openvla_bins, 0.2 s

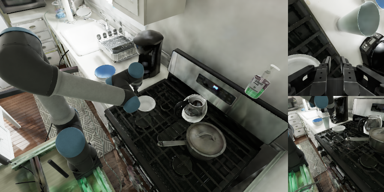R -54 -56 1050, -6 24 97, -3 -97 24, 22. Camera 886, 0 -67 -74

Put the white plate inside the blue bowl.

143 165 107 145 148 146 65
